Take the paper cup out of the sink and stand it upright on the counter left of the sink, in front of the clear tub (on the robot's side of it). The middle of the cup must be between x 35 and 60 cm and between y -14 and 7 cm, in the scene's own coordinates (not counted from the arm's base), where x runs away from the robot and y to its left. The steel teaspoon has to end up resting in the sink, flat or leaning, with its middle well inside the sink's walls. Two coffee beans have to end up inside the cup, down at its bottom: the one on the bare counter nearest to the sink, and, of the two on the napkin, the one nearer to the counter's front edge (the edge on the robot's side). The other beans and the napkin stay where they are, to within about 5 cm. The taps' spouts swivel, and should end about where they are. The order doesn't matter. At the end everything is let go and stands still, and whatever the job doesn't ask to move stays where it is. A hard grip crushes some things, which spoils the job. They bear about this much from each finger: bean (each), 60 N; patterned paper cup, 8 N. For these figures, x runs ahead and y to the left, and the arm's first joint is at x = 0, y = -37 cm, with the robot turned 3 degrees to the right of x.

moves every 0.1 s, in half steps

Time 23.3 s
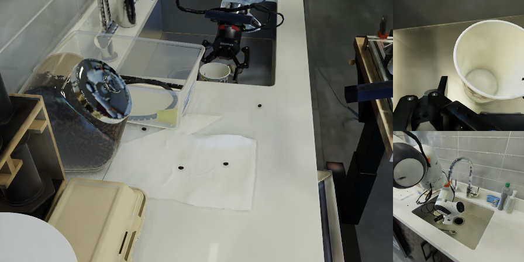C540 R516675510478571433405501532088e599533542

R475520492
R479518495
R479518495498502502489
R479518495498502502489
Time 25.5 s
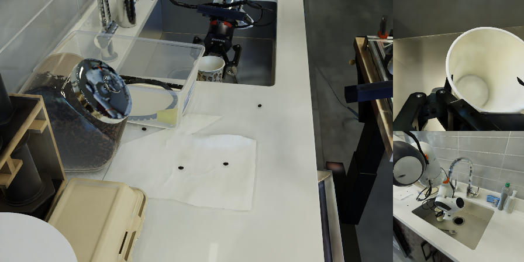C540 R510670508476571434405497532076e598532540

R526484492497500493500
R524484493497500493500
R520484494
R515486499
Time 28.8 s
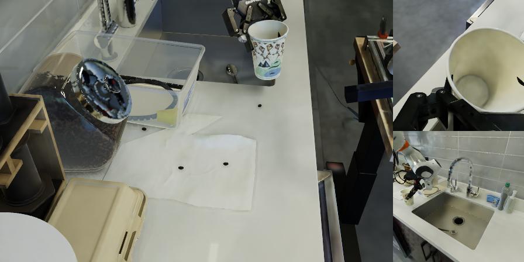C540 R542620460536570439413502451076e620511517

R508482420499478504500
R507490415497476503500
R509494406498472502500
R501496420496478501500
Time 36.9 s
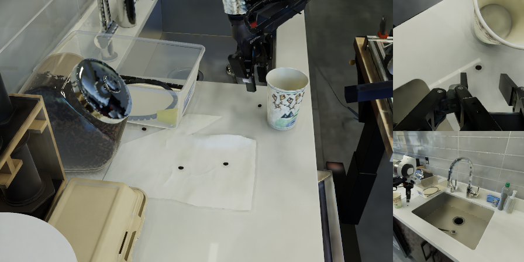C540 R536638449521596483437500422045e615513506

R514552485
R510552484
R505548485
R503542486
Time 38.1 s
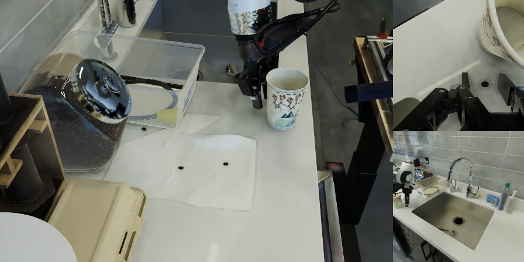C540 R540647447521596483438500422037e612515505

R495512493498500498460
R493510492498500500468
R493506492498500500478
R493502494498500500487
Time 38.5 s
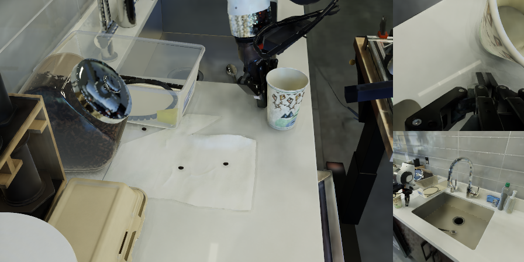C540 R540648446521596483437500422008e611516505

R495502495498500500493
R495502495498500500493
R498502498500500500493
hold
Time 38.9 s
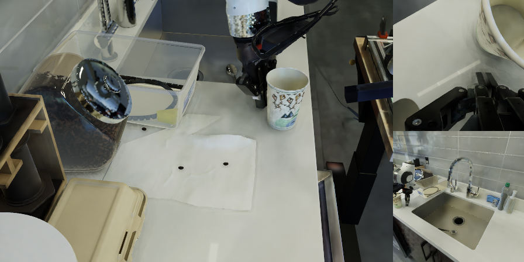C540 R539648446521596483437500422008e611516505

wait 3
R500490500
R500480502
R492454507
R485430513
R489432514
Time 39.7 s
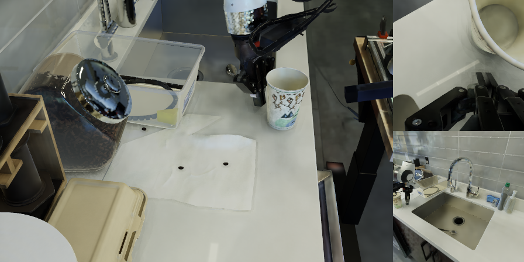C540 R537645445521596482438499422008e611516505

R496444518
R505460515
R511472515
R511476515
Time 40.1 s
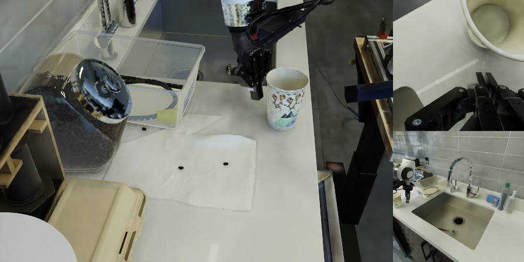C540 R536642446520596483438499422008e612515505

R511476515
R510478512
R508482508
R507490504
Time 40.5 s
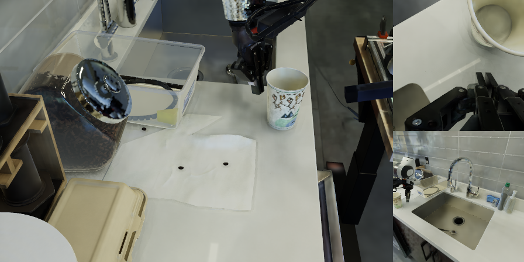C540 R536639447521596483437500422008e614514506

R508498500
R506504499
R504506499
R500504500
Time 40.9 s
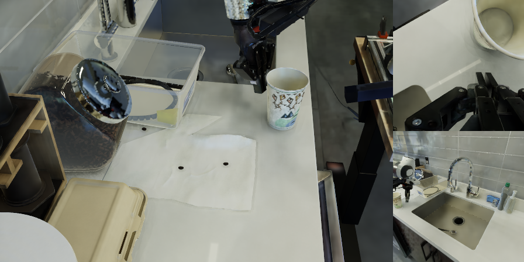C540 R538639448522596483437501422008e615514506

R498502500
R496502499
R497502497
R497502497
R497502497
R497502497
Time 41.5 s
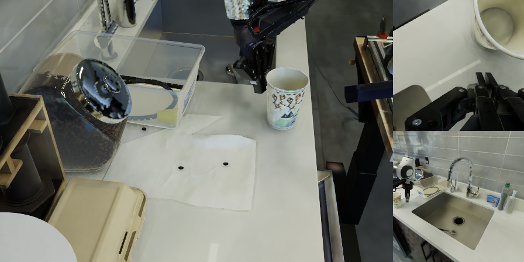C540 R537639448521596483438500422008e615514506

hold
hold
hold
hold
R505468505502492502492
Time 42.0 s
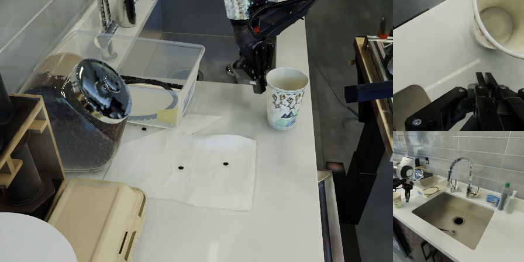C540 R537639448521596483438500422008e615513506

R512434511505484505493
R528394523508472510492
R544362532513462515493
R559356530514456520493
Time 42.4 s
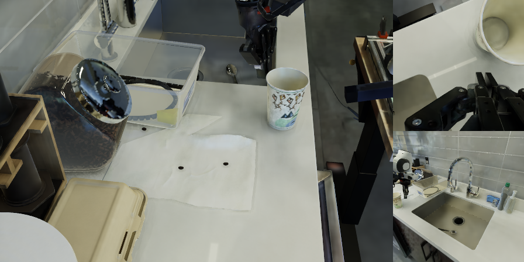C540 R539627448518597486449497414008e624509505

R570362524518454522492
R575386502517452524492
R573406484517452526493
R552448458515458524492
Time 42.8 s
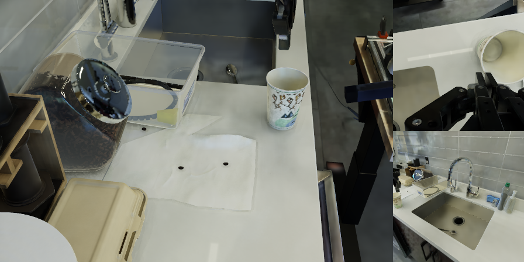C540 R548609445508599494470496405008e641504504

R531482443514466520492
R509506443511474517493
R486540452506484510492
R472564459505492505493
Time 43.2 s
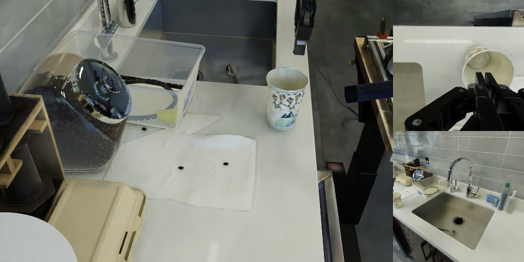C540 R552609436501600498484499401008e645503503

R465580464
R468568470
R473562475
R478550481
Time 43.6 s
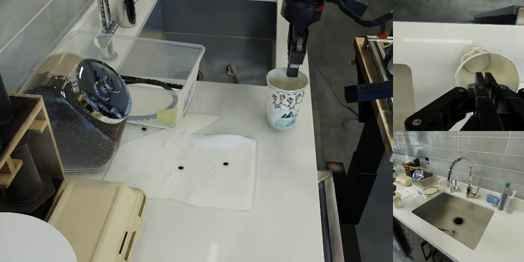C540 R550620434501600499486499401008e636505502

R481542485
R485536486
R486524489
R488522491
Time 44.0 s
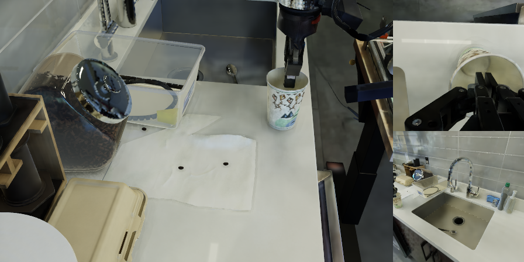C540 R549625433501600499486499401008e632506501

R489520493
R489520495
R489522495
R489524495
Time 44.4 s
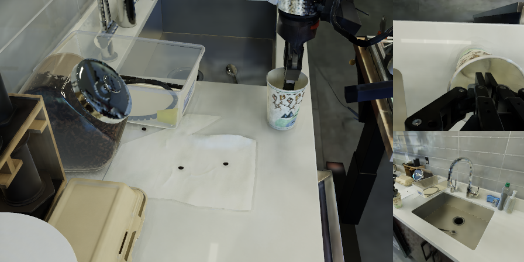C540 R549628433501600499486499401008e630507501

R489522495
R491518496503502503514
R490512498503502503505
R488506497
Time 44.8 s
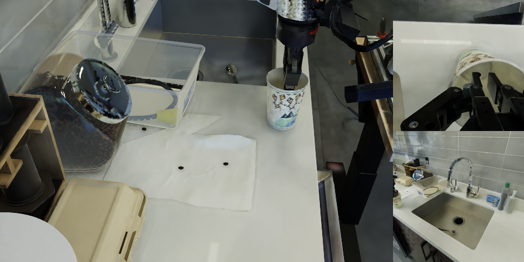C540 R549630432502600499486499401014e629507501

R488504497
R488502497
R488502497
R490502498
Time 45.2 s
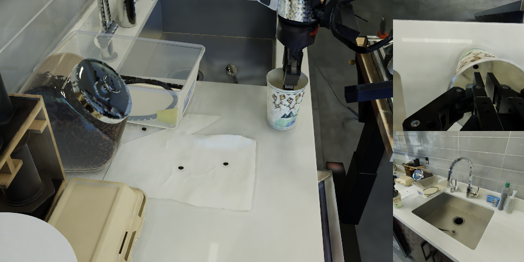C540 R549630433500600500485500401012e629508501

R491502496
R493500496
R493498496
R495498497
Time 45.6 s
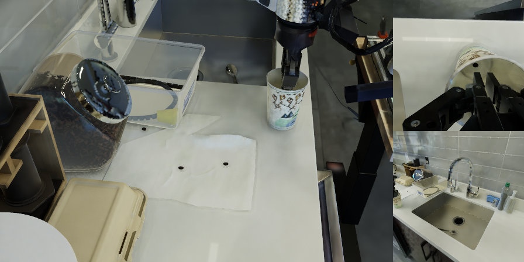C540 R548631432500600500485500401012e628508501

hold
hold
hold
hold
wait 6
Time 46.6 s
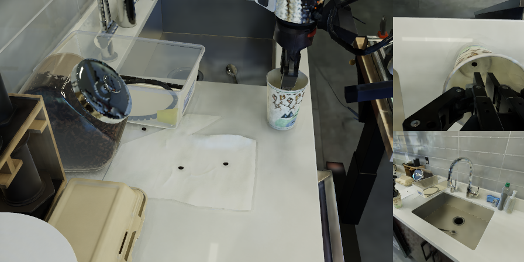C540 R548631432500600500485500401012e628508501

hold
hold
R502478500500490500500
R500458500500480500500
R500420500498476500500
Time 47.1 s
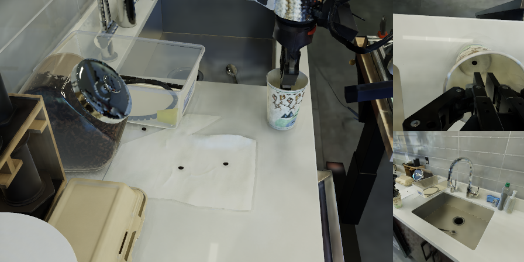C540 R547628432500600501489501401012e628508501

R504388501498478500500
R475380501495490485500
R444384502494502470500
R418424490493510466500
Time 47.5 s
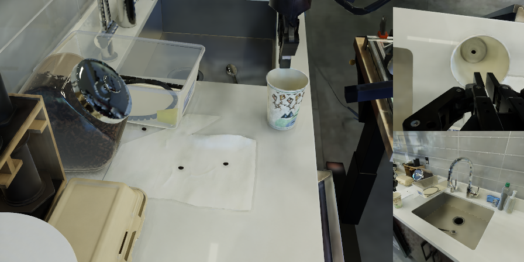C540 R544611433506600503493503400012e630507501

R399468475489512465500
R396508461487512464500
R404538442487516466533
R411550429488518473533
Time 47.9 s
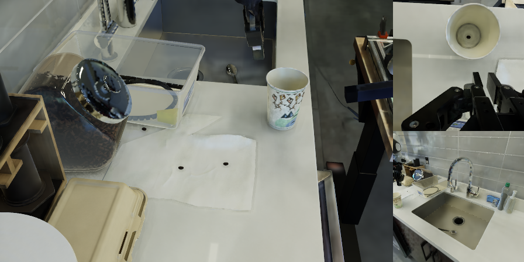C540 R530608431521598499487502401020e613516500

R417554420491520477530
R441540434493516484521
R447540433494516489512
R447542433496518491500
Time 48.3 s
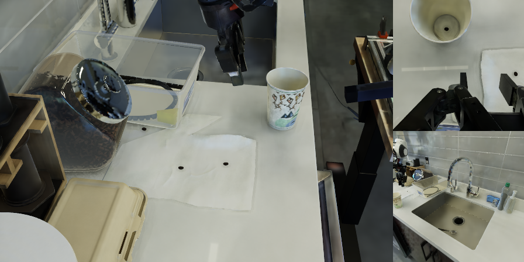C540 R522615422528596494478500402046e600528495

R444546428497520493500
R455538445499514496500
R457548443499514496500
R460550442498516498500
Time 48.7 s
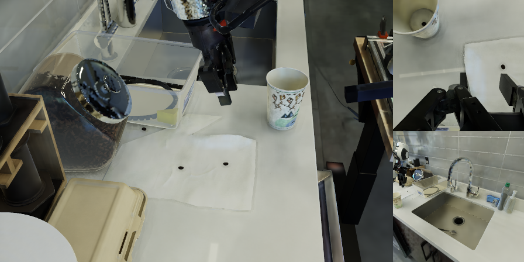C540 R517621414530595492471500404046e593537490

R460552442498516498500
R463550447498514498500
R473548457497512497500
R481544467497510497500
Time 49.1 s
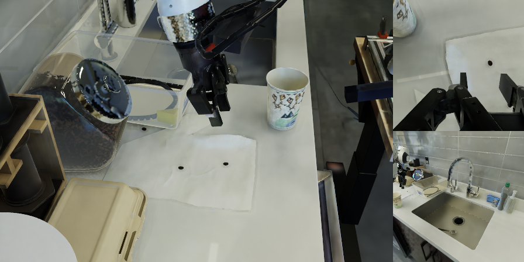C540 R513628407530595490466501406046e589546485

R489538475497510497500
R490530479497508497500
R492526482497508497500
R492524482496508499500
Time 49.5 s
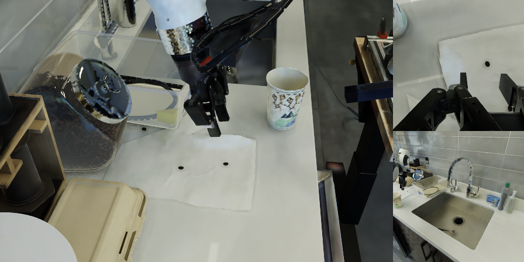C540 R513632405531594489463501407046e588550483

R494524482496508499500
R496524481496506499500
R494522480496506499500
R494518482496506501500
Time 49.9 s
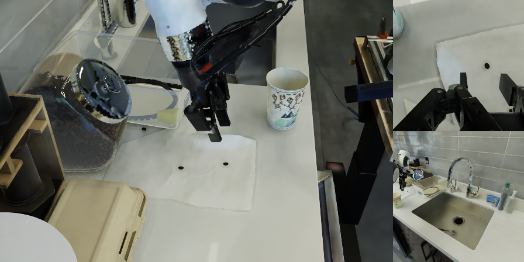C540 R514634404532594489462502408046e588552483

R491514486496506501500
R490510488496506501500
R492508490496504501500
R492508488494504501500
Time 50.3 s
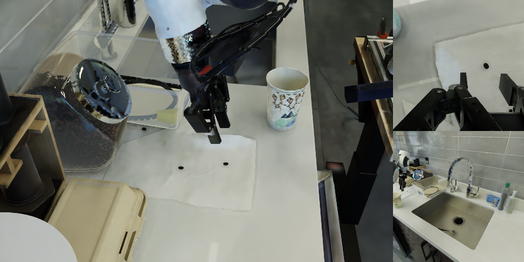C540 R513634404532594489461502408046e588552482

R492508488494504501500
R496508491
R497506493
R501504496
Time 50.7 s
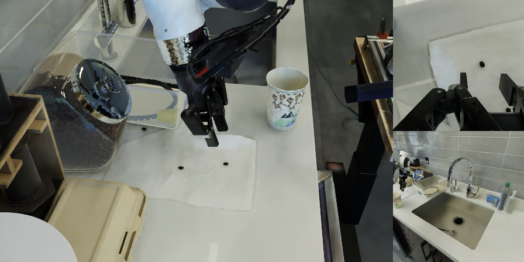C540 R512636403531594486460500409046e587553482

hold
hold
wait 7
R507510497
R510520492
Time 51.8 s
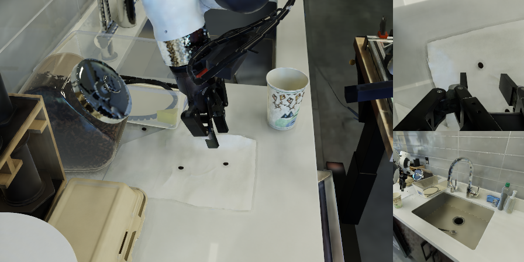C540 R513636402531594485459499409046e587553482

R515534487
R518542484
R520546484
R518544485
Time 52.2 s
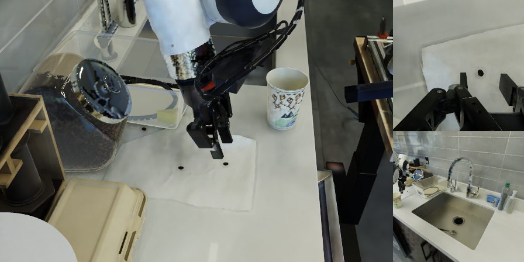C540 R515642400531594486460499408046e588553481

R515538489
R512532490
R510524492
R510518494
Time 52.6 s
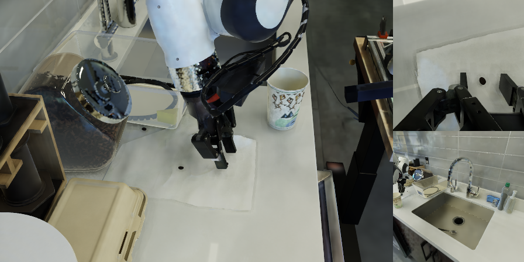C540 R517646399531594486460499408046e588554481

R508514493
R505510495
R505506495
R503504497
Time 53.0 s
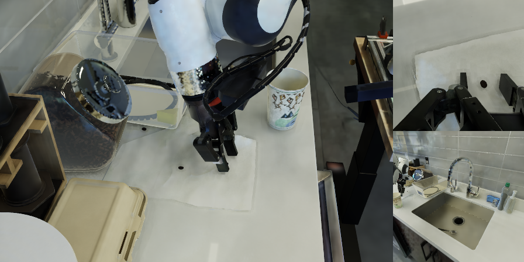C540 R517648399531594486460499408046e588554481

R503502497502502500460
R503502497502502500460
R503500497500502500460
R501500496500502500468
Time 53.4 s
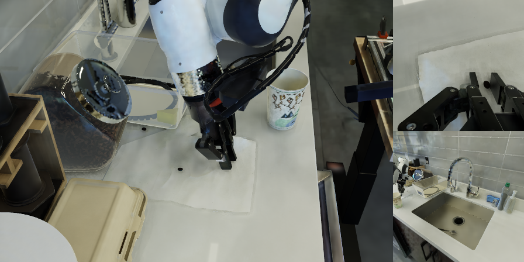C540 R518648398531594486460499408018e588554481

R500500498500502500477
R500502498500500498487
R500502498500500498494
R500500500500500498494
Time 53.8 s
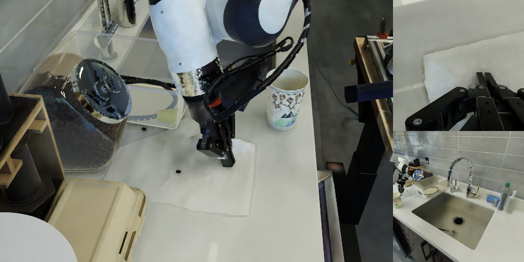C540 R518648398531594486460499408007e588554481

R500502500500500498494
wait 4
R498490500
R496480501
R485454505
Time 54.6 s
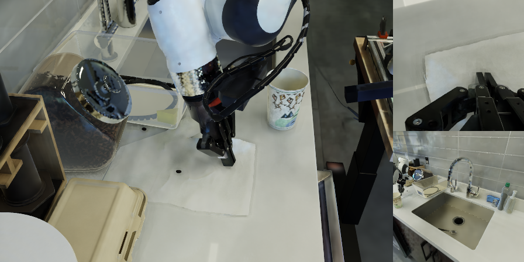C540 R518647399532594486460500408007e588554481

R476432507
R476440505
R483458502
R492478500
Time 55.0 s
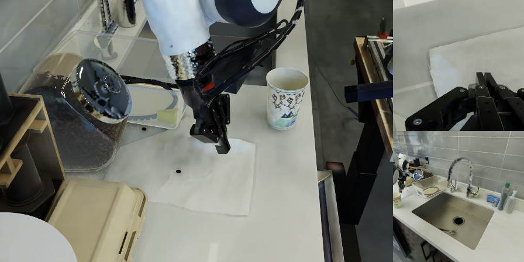C540 R515640400532594486460500409007e588554481

R498490500
R498494498
R498494500
R498494500
R498494502
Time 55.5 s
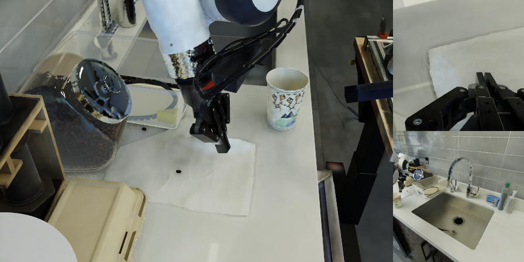C540 R515640399532594486460500409007e588554480

R498496502
hold
hold
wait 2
R507470514501494504494
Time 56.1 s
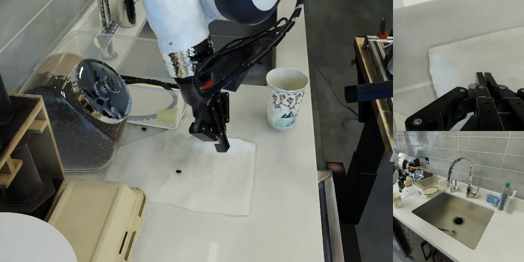C540 R515639399532594486460500409007e588553481

R512440527503490507494
R528412559503484507494
R545396592503480505494
R563396623505478503494
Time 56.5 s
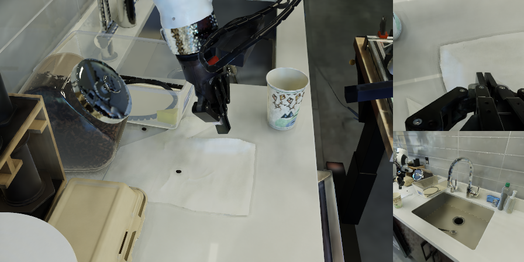C540 R515628404530595488466498406007e591546484

R576402638505476503494
R570436608504482501494
R573454594503484505494
R574466584505482507494
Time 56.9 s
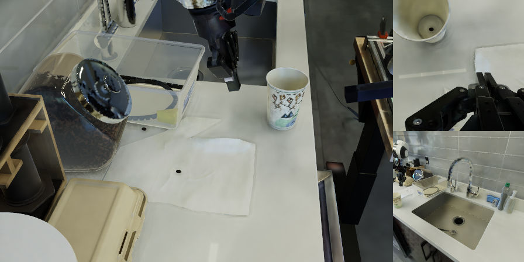C540 R521616419530595492474500403007e598530492

R574468582504480511494
R559476564502484511494
R564474563503484515494
R569474567502480519494
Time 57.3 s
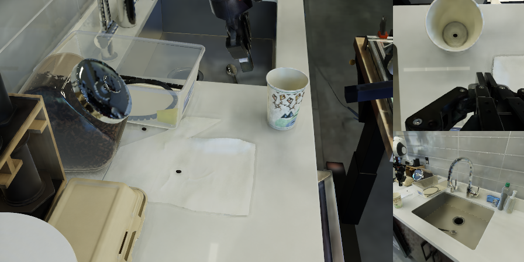C540 R527611428527596496482501402007e607521497

R578474573501478523494
R565480559502482521494
R578494544503482525494
R592510527501480531494
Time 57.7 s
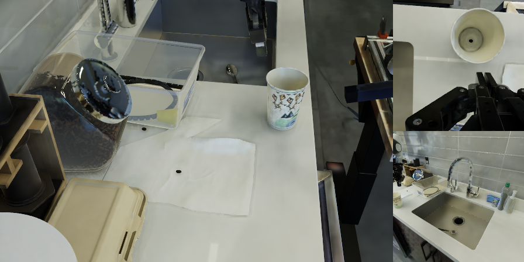C540 R535608434519598498490500400007e619512500

R593518516501482531494
R586542509502482529494
R571560503502484529494
R558574498502484527494
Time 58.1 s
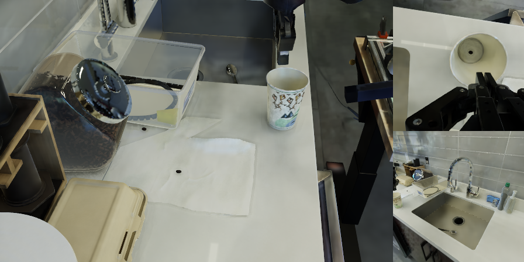C540 R545613432508600498497498400007e631507501

R541562501503486521494
R525556508505490515494
R512546509503494513494
R504542509504496511494
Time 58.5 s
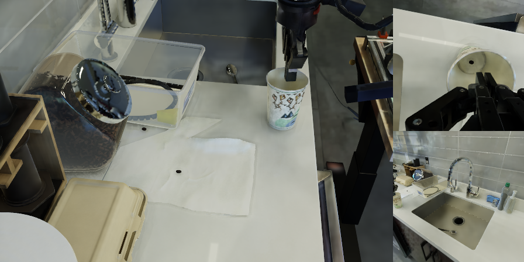C540 R549621432504600499501499400007e633506501

R503540505502498509494
R502530502502498509494
R500528500502498509494
R498526502502498509494
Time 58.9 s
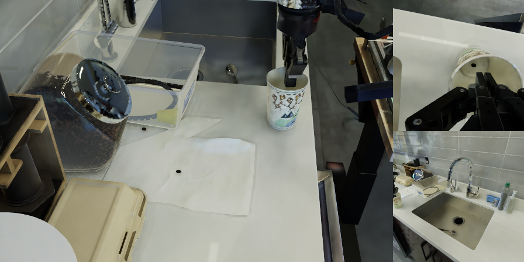C540 R550625433503600499501499400007e632507501

R498528500503498507494
R500528500503496507494
R498530500503496507494
R498528500502496509494
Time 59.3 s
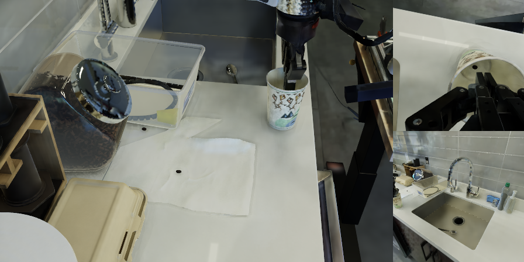C540 R549628433503600499501499400007e630507500

R498522500502498509514
R500516500501498506506
R500510500501498506505
R500508500501498506500
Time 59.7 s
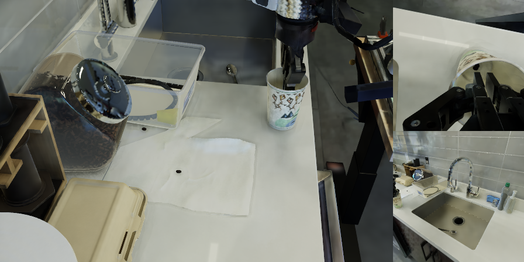C540 R549629433503600499501499400012e629507500

R500508498501498506500
R500508498501498506500
R502506500503498507500
R504504499
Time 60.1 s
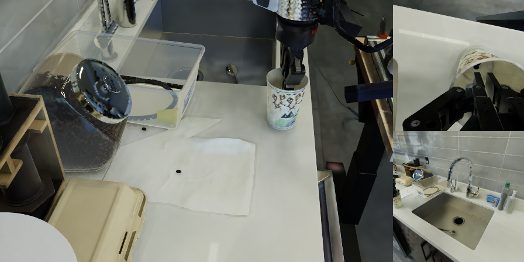C540 R549630433501600500502500400012e629507500

R504500499
hold
R500496502
R497496503
